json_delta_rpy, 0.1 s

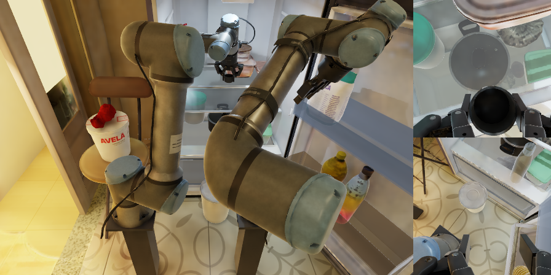R 137 -350 508, 37 29 -89, 59 -81 -2, 56. L 587 -163 379, 35 -9 -93, -26 -97 -1, 46. Camera -567 -10 878, 80 -3 -60, -3 -100 2

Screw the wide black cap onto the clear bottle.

{"right": {"position": {"x": 1.7, "y": 1.7, "z": -0.9}, "rotation": {"roll": 0.0, "pitch": 0.4, "yaw": 0.9}, "grip": 0.63}, "left": {"position": {"x": -0.2, "y": -1.8, "z": 3.1}, "rotation": {"roll": -0.3, "pitch": -1.0, "yaw": 0.0}, "grip": 0.07}}
